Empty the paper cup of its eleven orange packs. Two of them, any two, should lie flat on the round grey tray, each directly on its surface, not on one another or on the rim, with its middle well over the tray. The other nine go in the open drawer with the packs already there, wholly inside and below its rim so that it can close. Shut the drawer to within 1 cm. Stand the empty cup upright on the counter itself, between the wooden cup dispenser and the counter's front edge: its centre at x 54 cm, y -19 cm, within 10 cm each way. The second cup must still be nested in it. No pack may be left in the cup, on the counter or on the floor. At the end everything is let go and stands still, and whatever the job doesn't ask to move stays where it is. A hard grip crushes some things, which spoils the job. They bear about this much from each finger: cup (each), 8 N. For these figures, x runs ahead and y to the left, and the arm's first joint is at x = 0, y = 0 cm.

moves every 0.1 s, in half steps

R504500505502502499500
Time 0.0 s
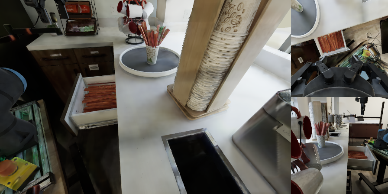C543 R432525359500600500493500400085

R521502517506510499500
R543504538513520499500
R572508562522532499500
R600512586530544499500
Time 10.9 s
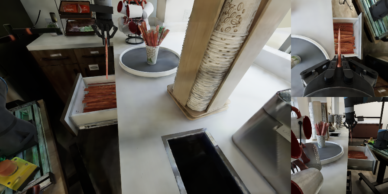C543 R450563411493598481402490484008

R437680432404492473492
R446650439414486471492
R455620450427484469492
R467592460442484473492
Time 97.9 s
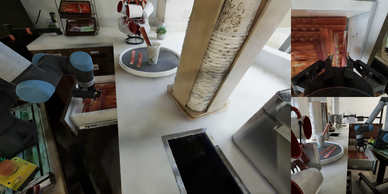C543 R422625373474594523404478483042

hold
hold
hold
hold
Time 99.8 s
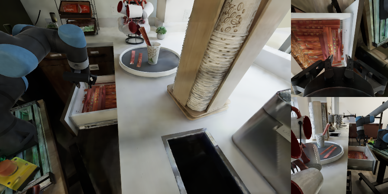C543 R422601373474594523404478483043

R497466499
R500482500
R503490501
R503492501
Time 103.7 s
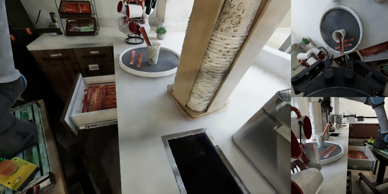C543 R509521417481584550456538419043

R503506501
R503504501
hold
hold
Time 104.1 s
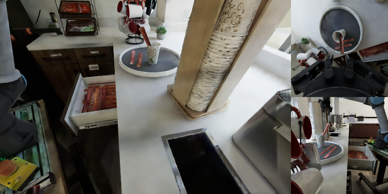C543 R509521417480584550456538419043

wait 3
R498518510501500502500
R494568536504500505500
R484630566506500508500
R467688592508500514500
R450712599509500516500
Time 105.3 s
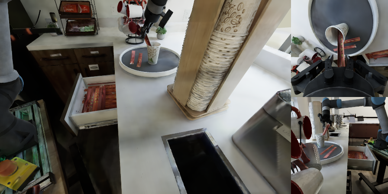C543 R503551432475580554454539420043

R491526509
R495514504
R496508502
R498506501
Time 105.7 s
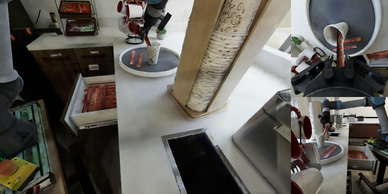C543 R502554433474580555453539421043

hold
hold
hold
hold
hold
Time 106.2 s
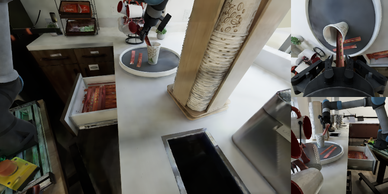C543 R502555433474580555453539421043

R499498498500500500460
R499496498500500500460
R499496498500500500460
R499496498
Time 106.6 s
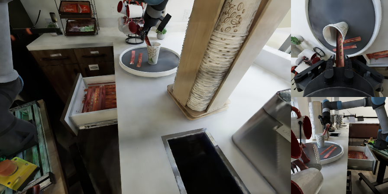C543 R502555433474579555453539421024

R499496498500500500469
R500494500499500498484
R500494500499500498488
R499496498499500498488
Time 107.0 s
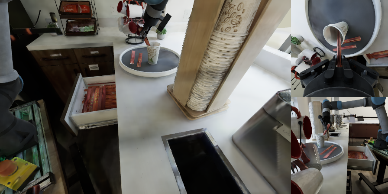C543 R502554433474579555453539421012

R497488497499500498488
R492480497
R489474496
R487470495
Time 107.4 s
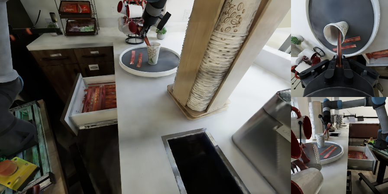C543 R501553432474580554453539421012

R485468496
R484466494
R489472496
R492480497
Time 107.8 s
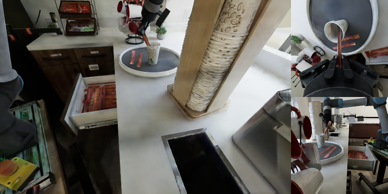C543 R499550431474580554453539420012

R497486499
R498490501
R500494500
R500494500
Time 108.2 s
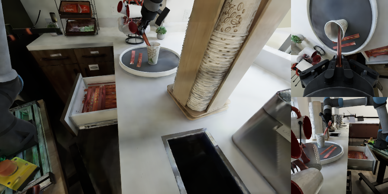C543 R499549431474580554453539420012

R500496500
hold
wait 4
R502482504
R500436511
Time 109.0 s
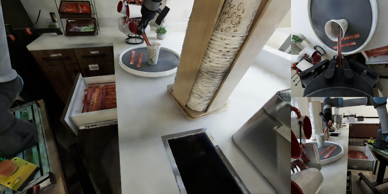C543 R499548431474580554453539421012

R496374520
R483316525
R468278526
R455278522
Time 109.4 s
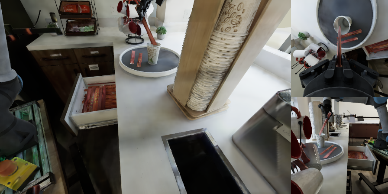C543 R498527434475580555454540421012

R455316516
R463376510
R475430507
R486470504
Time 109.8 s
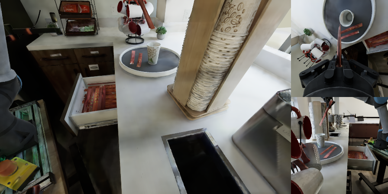C543 R493508435475580555454540421012

R494492505
R497502503
R500506504
R501508502
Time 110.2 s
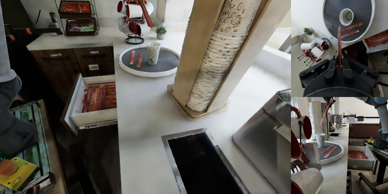C543 R492507435475580554454539421012

R501508502
R503506501
R502504499
hold
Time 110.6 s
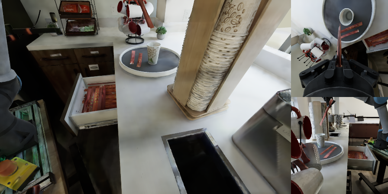C543 R492508435474580554453539421012

hold
hold
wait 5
R496502500498502501490
R485516500491504504490
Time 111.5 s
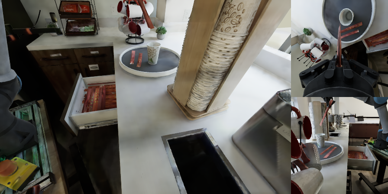C543 R493509435474580554453539421012

R468540501481506506490
R447566500469510509490
R424594497457514511490
R404620491443520510490
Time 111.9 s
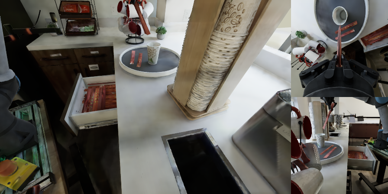C543 R489514435473583548450530419012

R384640482433526508490
R371654471425530503490
R359662456418534498490
R354664443414536488490
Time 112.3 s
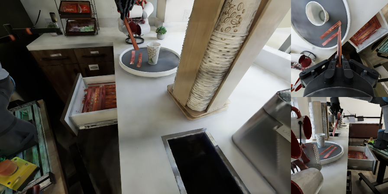C543 R475532433473593525440505420012

R352662429414538479490
R354656414414540469490
R359644406418540460490
R368632397425538450490
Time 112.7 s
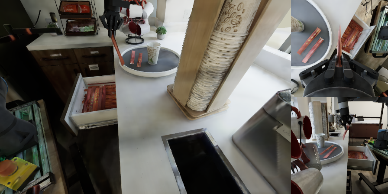C543 R455555423485598489426481436012

R380616394433534444490
R391598395441530441490
R405582400451526439490
R420566409459522442490
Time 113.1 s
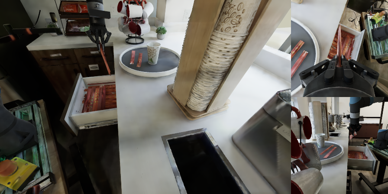C543 R442568410504593464414485451012

R434550422467516447490
R450538437476512456490
R464524455485508467490
R478514470490504478490
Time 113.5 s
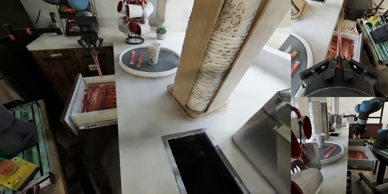C543 R435573402518586453410496457012

R488506483496502486490
R494500492499502492490
R497498497
hold
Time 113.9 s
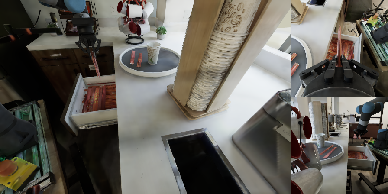C543 R434574401521585452409499458012

hold
hold
R501512502
R506550508
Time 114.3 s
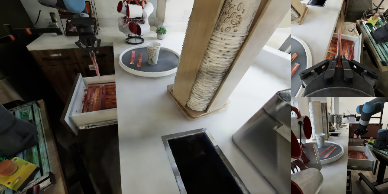C543 R434574401522585452409500459012

R511604515
R514662516
R510710513
R504738505
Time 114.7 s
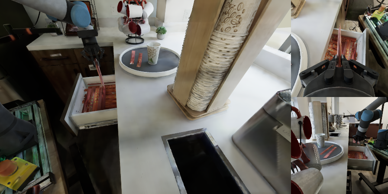C543 R435590403523585452409501459012

R495740494
R488716483
R485670481
R488614483
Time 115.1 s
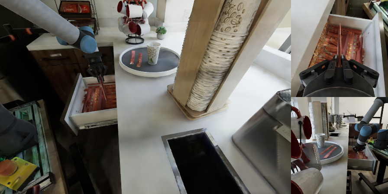C543 R435616402523585452409501459012

R491570489
R495540494
R498522495
R498514496
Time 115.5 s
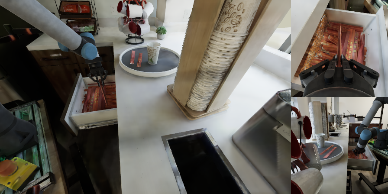C543 R434621401523585452409501459012

R498510496
R499508498
R499504498
hold
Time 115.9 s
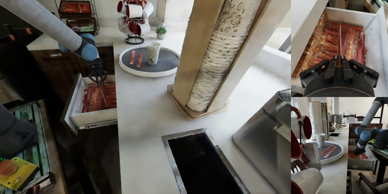C543 R434622400522585452409500458012

hold
hold
hold
R501498502500500500534
R501498502500500500534
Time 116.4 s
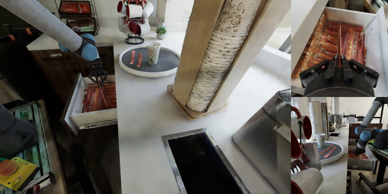C543 R433623400522585452409500458012

R501498502500500500534
R501498502500500500534
R501498502500500500526
R501498502500500500511
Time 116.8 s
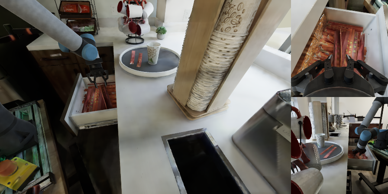C543 R433623400522585452409500458046

hold
hold
hold
hold
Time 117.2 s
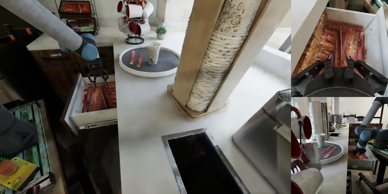C543 R434622400522585452409500458046

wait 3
R500488500500500500508
R500476500500500500508
R500474500500500500508
R501472502500500500524
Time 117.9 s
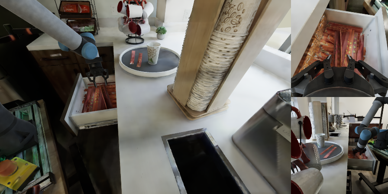C543 R433621400522585451409499458053

R501476502500500500518
R501480502502500499531
R501482502502500499531
R500486500502500499521
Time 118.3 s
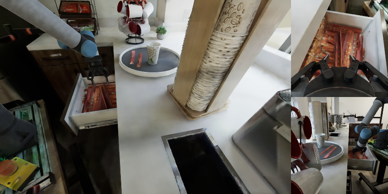C543 R434618400522585451409499459075

R500490500500500500515
R500494500500500500506
R500496500
hold
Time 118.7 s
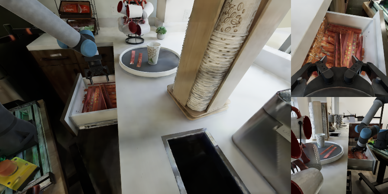C543 R433618400522585451409499459085

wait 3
R504490500502496499500
R510466502507490501500
R520432504512478503500
R526394504518468505500
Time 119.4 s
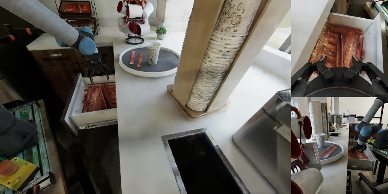C543 R435613401523586455411500455085

R530364499522456505500
R531346495524450505500
R528342490522448501500
R523356488520452500500
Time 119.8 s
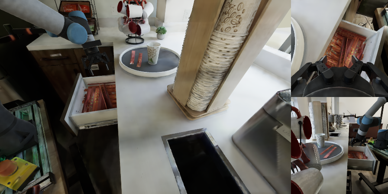C543 R438598401528590467419503441085

R516388486514462498500
R510426489510474498500
R505460491505484498500
R501482493502492499500
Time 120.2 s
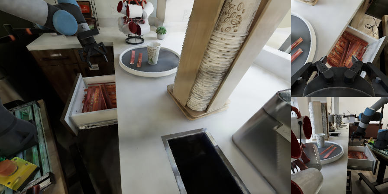C543 R440584400534591477430508429085

R500494496
R498500496
R498504496
R498506496
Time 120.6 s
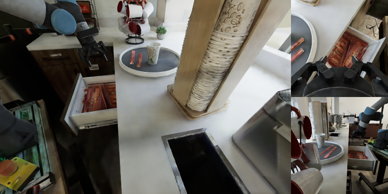C543 R440583400534591478430509429085

R498506496
R499504498
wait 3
R503500503502498499500
R511502510504494498500
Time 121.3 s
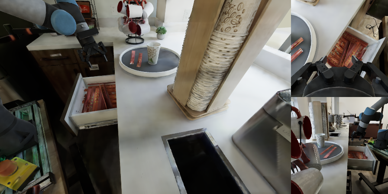C543 R440584400534591478431508429085

R525504522505488498500
R542506536507480497500
R562506549508472494500
R579506563508464490500
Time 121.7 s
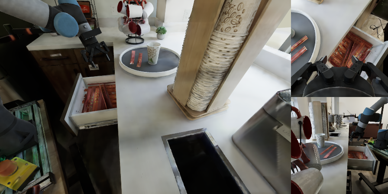C543 R445585403537591483436511424085

R596504573511456486500
R611500582511450482500
R623498587511444475500
R632494588508440470500
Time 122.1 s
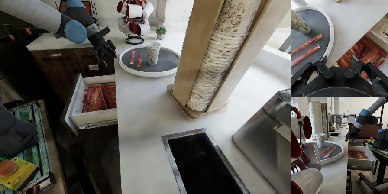C543 R457585412545589495454519413085

R638488587506436464500
R642484581503434459500
R642478577499434454500
R640476567495434450500
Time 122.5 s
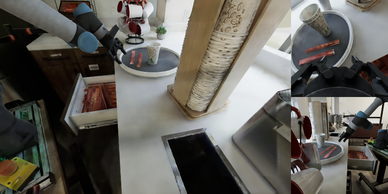C543 R473584422558581511482526405085

R634472558491438447500
R627470548490440443500
R617468540486446440500
R606466531484450439500
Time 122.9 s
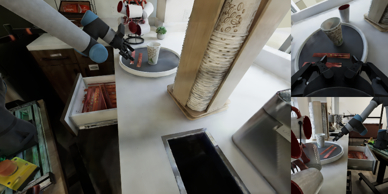C543 R489581429570567525513523403085

R593468522483456442500
R581468514482462445500
R568472509481468449500
R555476506483474457500
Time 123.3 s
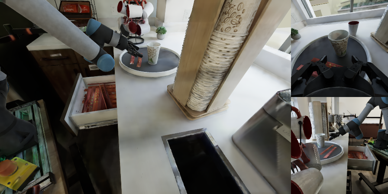C543 R498578430578553532531512406085

R543480503486480465500
R531486501490486474500
R521490502493492484500
R513494501495496489500
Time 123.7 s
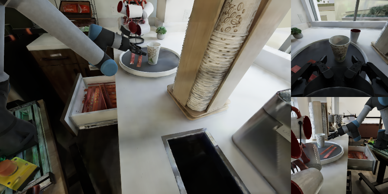C543 R502575431582544536540501408085

R508496503498498495500
R505498502
R505498502
R503500501
